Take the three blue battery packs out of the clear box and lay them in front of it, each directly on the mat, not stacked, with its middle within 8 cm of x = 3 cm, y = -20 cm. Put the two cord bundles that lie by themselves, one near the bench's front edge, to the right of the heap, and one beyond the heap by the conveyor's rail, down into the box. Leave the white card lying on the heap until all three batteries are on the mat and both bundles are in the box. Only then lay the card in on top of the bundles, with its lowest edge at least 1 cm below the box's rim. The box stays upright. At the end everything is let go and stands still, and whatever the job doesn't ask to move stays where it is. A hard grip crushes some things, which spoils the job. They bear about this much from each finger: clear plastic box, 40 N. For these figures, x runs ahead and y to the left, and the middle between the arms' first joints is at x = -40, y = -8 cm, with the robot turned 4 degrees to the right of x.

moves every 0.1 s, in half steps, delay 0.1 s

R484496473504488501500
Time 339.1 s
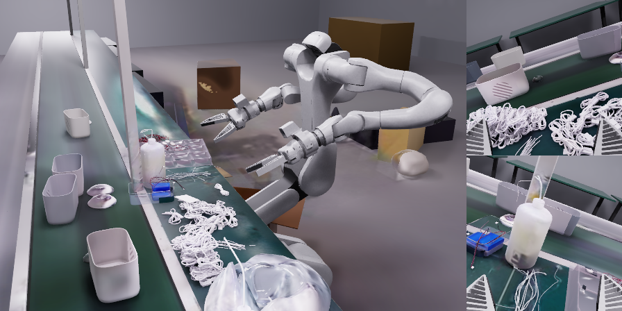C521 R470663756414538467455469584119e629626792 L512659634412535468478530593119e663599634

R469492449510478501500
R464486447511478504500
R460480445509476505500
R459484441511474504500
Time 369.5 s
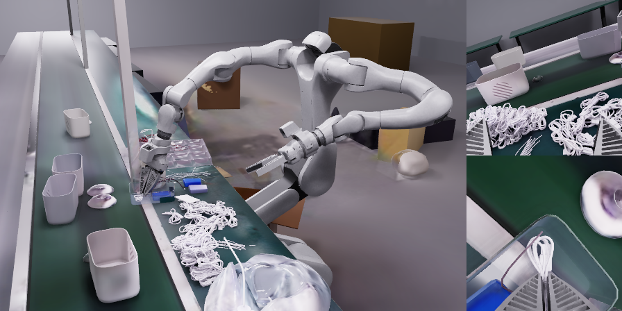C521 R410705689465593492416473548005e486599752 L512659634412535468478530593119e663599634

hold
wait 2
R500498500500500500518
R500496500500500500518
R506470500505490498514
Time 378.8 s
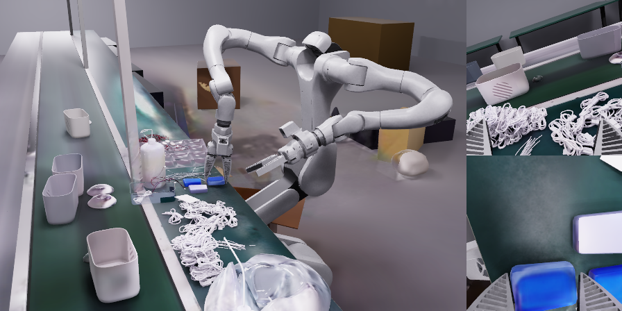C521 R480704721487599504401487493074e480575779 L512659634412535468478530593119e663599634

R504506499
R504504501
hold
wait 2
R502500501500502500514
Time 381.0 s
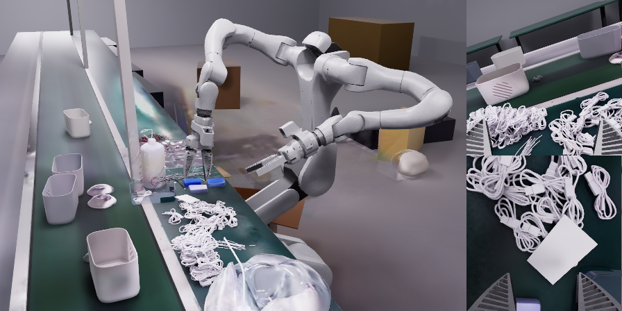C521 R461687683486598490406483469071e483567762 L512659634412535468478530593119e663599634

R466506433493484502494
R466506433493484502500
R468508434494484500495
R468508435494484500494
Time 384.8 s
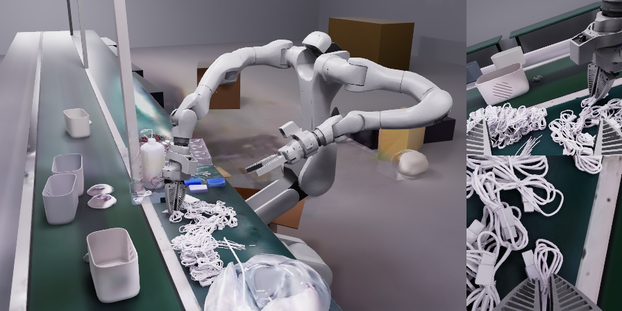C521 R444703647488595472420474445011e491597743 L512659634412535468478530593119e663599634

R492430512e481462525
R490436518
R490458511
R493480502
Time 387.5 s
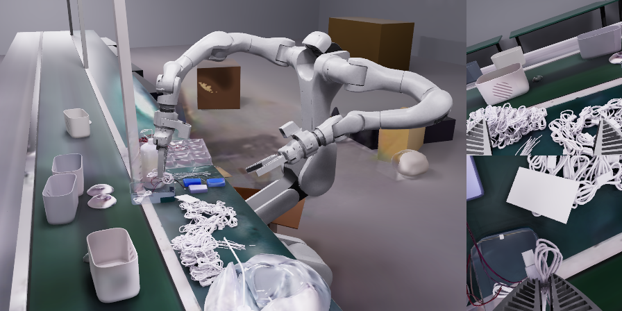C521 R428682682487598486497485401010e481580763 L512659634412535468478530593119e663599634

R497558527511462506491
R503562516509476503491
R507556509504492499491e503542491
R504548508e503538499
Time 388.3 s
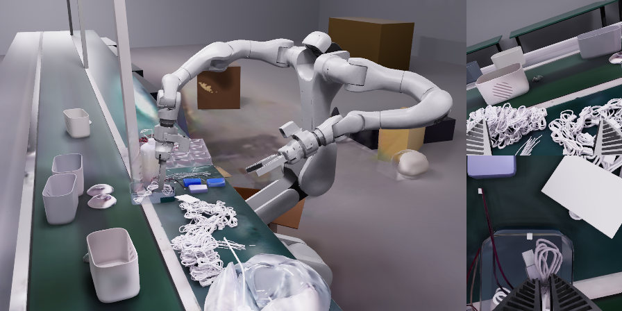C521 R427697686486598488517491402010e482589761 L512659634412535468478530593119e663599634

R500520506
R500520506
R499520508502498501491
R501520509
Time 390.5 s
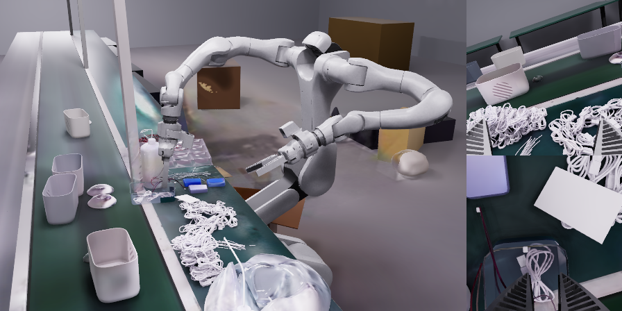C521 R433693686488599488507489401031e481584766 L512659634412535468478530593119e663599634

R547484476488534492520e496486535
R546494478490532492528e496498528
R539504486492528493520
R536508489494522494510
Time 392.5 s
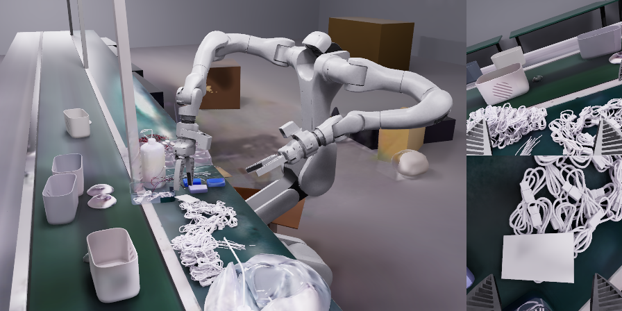C521 R450693679491597479464477410105e480581775 L512659634412535468478530593119e663599634

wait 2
R501518496492500504500
R502536494485498505500
R502544505492498504500
R499540508
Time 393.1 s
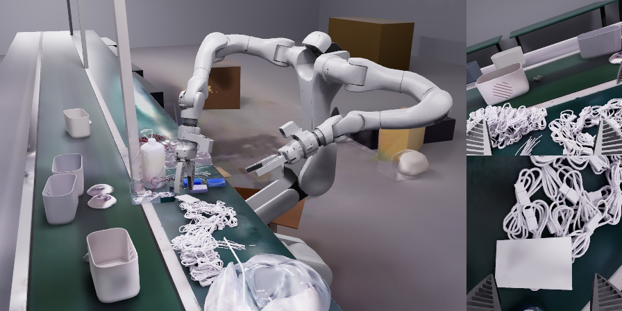C521 R451697677489596473465471411105e480583777 L512659634412535468478530593119e663599634

R499532504
R497528503
R495520502
R494516504
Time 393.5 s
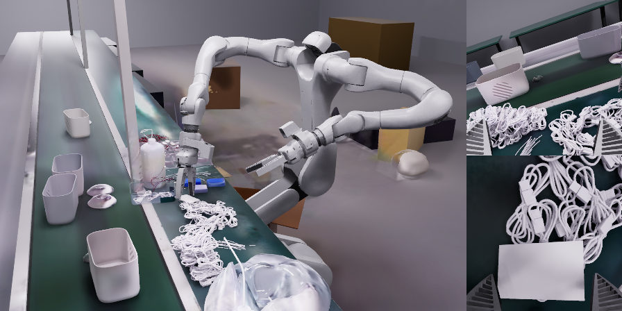C521 R451702677489596472465470411105e480586777 L512659634412535468478530593119e663599634

R494510504500498500495
R497506503500498500495
R497502503501498503495
R499502504501498503495
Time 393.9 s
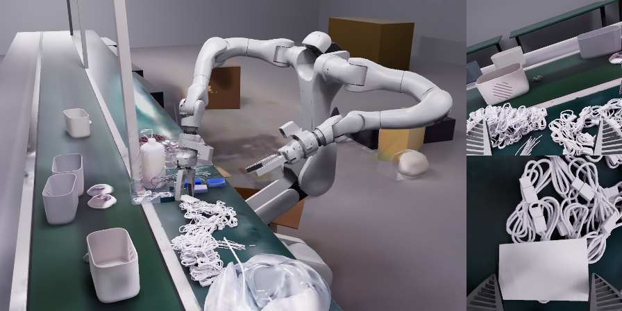C521 R451704677490596472465470411099e480587777 L512659634412535468478530593119e663599634

R497502503501500503495
R495500502499500502495
R494486504500500500495
R492470506500498500495
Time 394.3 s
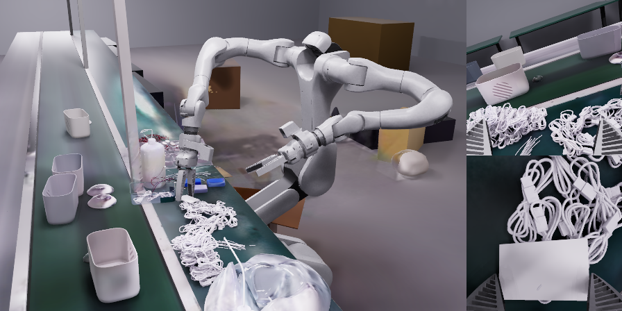C521 R451704678489596473465471411097e480586777 L512659634412535468478530593119e663599634

R488432504500498500509
R483400505e499464527
R488426498e501480522
R493478502
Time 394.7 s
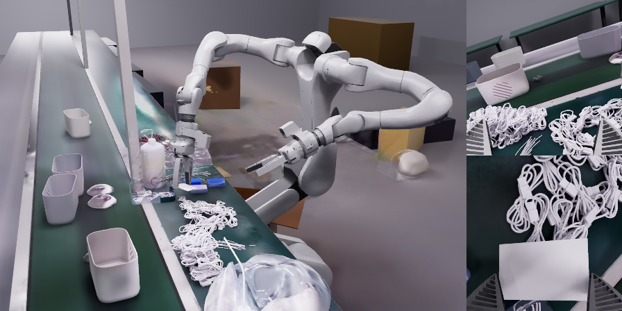C521 R448691679489596473465471411097e479582780 L512659634412535468478530593119e663599634

R503496499
R503496499
R503496499
R501496496
R501498496
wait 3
R482488509501516496500
R466478518501534492500
R449482524501542492500
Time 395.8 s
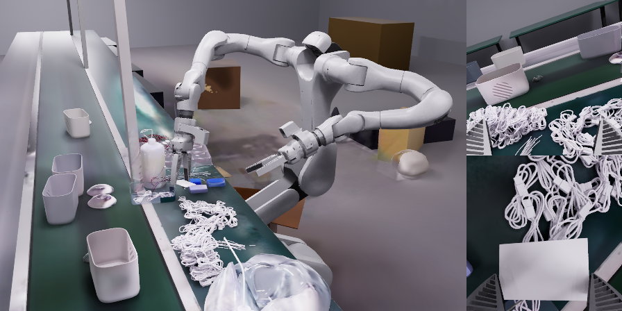C521 R446688680490596474459472413097e479581781 L512659634412535468478530593119e663599634

R444492527503542491500
R444502527501542490500
R448510526501540490500
R449516529504540489500
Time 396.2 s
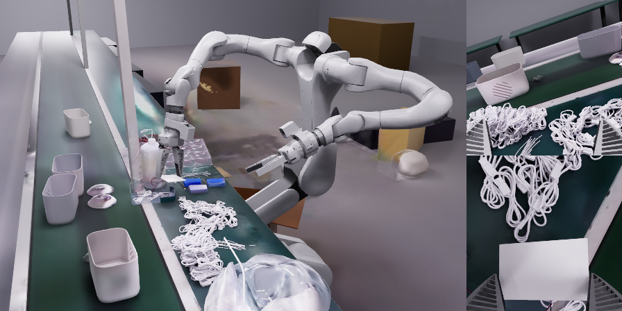C521 R435685685488597478434475429097e479583778 L512659634412535468478530593119e663599634

R450518527502540488500
R453526524502542488500e504544470
R457532525502542488500e507548462
R478530520503524492500
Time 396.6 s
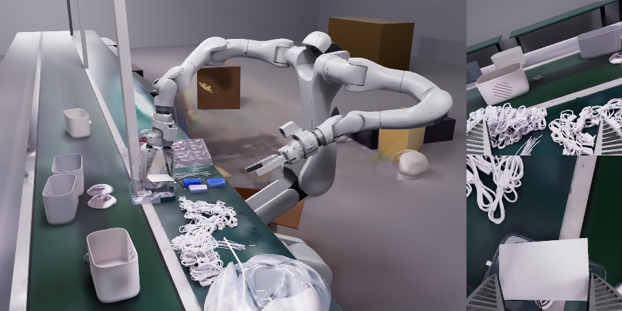C521 R424687689489598482416481450097e480588773 L512659634412535468478530593119e663599634

R489534513503522492500
R490536509501526492500
R490540511503526492500
R497526508502514494500
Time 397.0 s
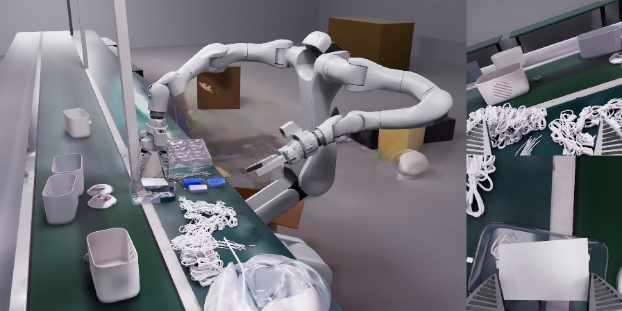C521 R419692692490598484408485464097e481594767 L512659634412535468478530593119e663599634

R506524502500512494500
R506524502500514494500
R505526504502514494500
R506522502501512496500
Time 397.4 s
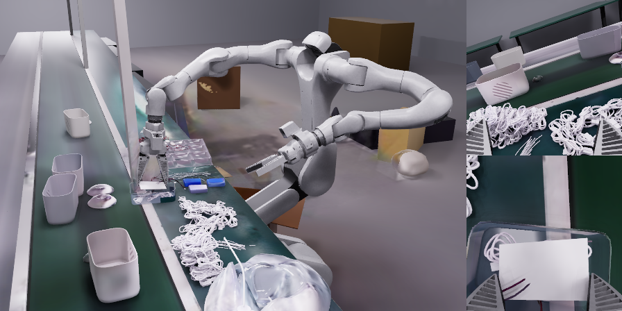C521 R418696692492599486405488473097e483597763 L512659634412535468478530593119e663599634

R508520501499510496500
R506520502499510496500
R503518503501510496500
R506518502501508496500
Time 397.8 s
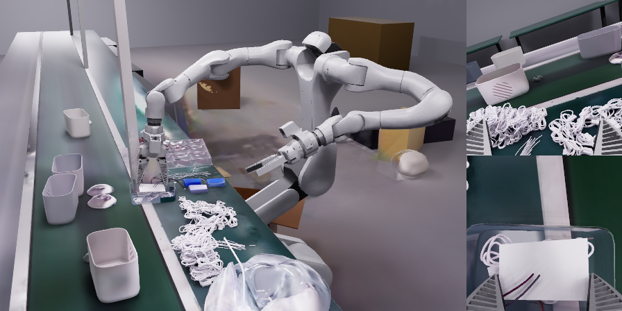C521 R418699692492599486403489478097e484600760 L512659634412535468478530593119e663599634

R508516501501508496500
R508512503
R508508501
R508506503
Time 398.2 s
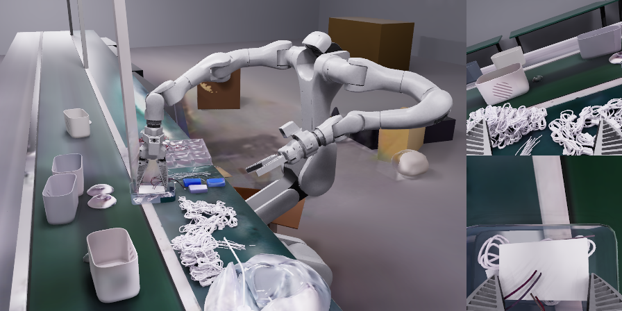C521 R418700692493599488402490481097e485601757 L512659634412535468478530593119e663599634

R508506503
R506506502
R504506499
R502502501
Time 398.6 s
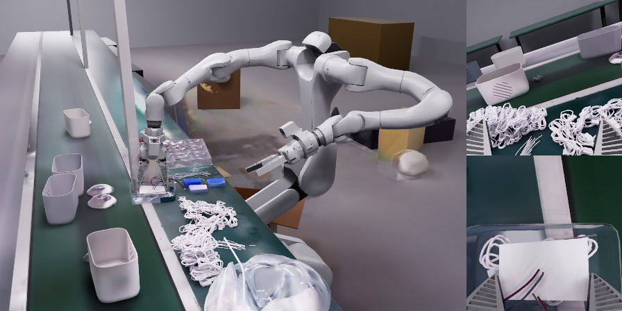C521 R418701693493599488402491482097e485601757 L512659634412535468478530593119e663599634

R502500501e497496509
hold
R496496501
hold
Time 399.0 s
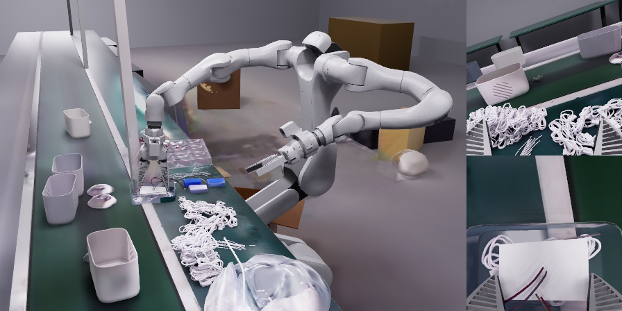C521 R419701693494599488402492483097e485601757 L512659634412535468478530593119e663599634

hold
hold
hold
hold
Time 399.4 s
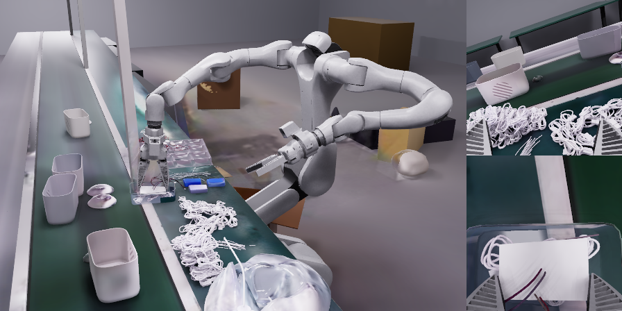C521 R419701693494599488402491482097e485601758 L512659634412535468478530593119e663599634

hold
R500500500498498499514
R500498500498498499510
R501456503500500500505
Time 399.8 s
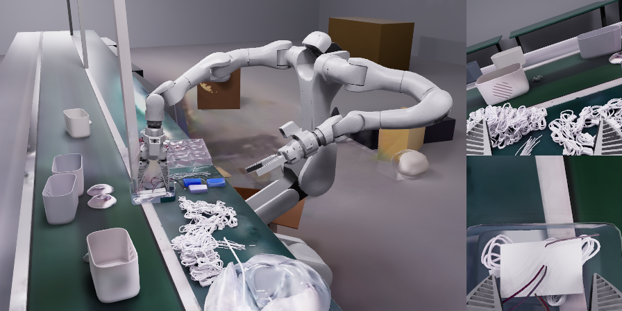C521 R419701693494599487402492482105e484600759 L512659634412535468478530593119e663599634

R503414503
R514390509499502502513
R528386510499500502513
R519428507499500502508
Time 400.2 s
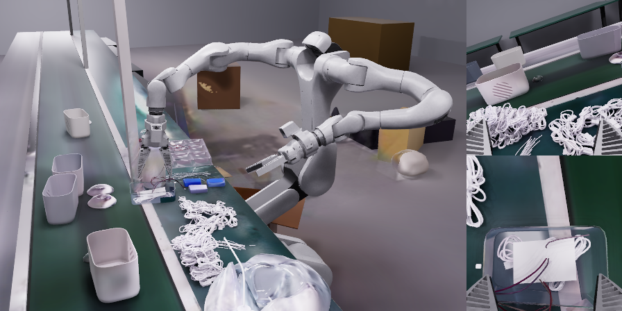C521 R422685694494599487402492482115e482591764 L512659634412535468478530593119e663599634

R501472503
R499494502
hold
hold
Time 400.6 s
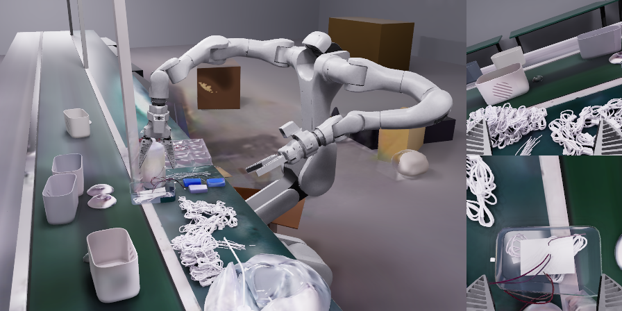C521 R423679694493599487402491482119e480585767 L512659634412535468478530593119e663599634

hold
hold
hold
hold
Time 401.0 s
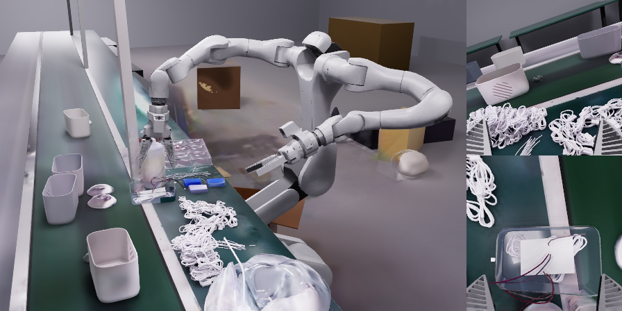C521 R423679694493599487402491482119e480585768 L512659634412535468478530593119e663599634

hold
hold
hold
hold
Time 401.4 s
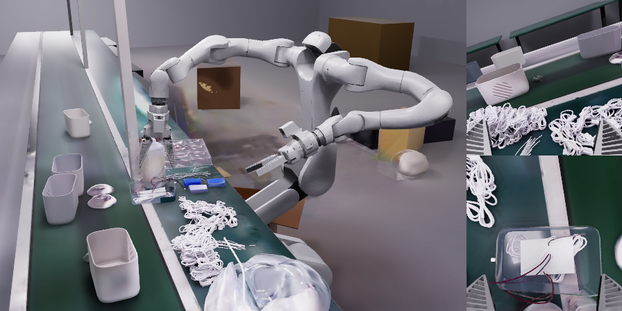C521 R423679694493599487402491482119e480585768 L512659634412535468478530593119e663599634

hold
hold
hold
hold
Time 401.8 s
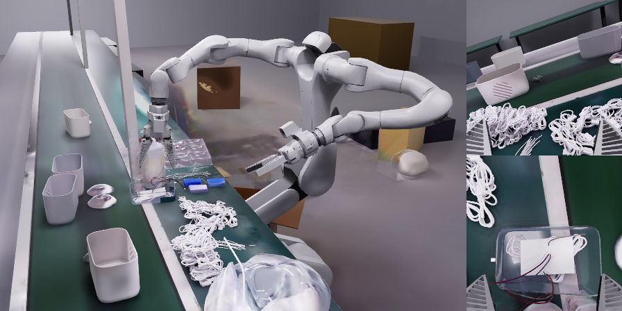C521 R423679694493599487402491482119e480585768 L512659634412535468478530593119e663599634

done
